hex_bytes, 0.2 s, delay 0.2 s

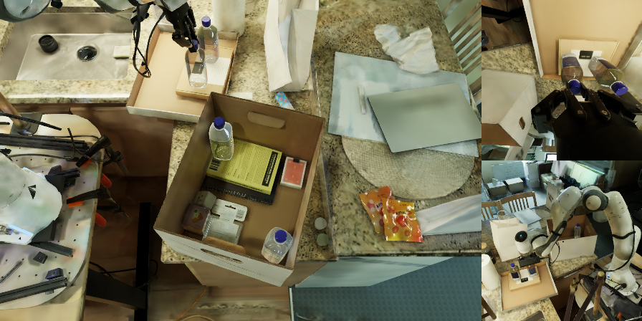R -140 767 779, 28 96 -8, 16 3 99, 30. Camera 976, 1 89 45, 100 -1 0

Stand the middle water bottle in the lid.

7FB7F97F980F8017FAFF3
